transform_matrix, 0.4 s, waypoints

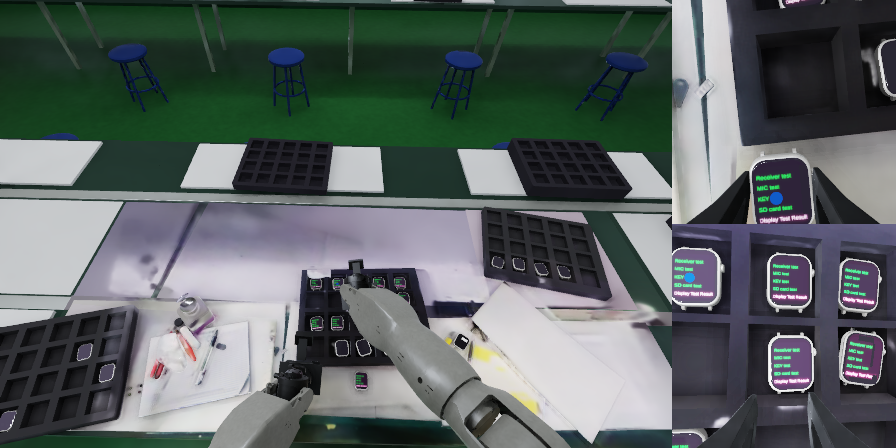R 598 -21 60, 34 -10 -93, 5 -99 13, 31. L 399 137 57, 43 -4 -90, -10 -100 0, 38. Base. Camera 157 62 976, 62 -1 -78, -1 -100 1
right matrix: 0.938 0.047 0.344 0.598 0.087 -0.991 -0.102 -0.021 0.336 0.125 -0.934 0.060; gripper: 0.031
left matrix: 0.898 -0.097 0.430 0.399 -0.090 -0.995 -0.038 0.137 0.431 -0.005 -0.902 0.057; gripper: 0.038
base: 0.000 0.000 0.000

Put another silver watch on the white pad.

right matrix: 0.938 0.047 0.344 0.614 0.087 -0.991 -0.102 -0.024 0.336 0.125 -0.934 0.050
left matrix: 0.898 -0.097 0.430 0.389 -0.090 -0.995 -0.038 0.137 0.431 -0.005 -0.902 0.049; gripper: 0.026
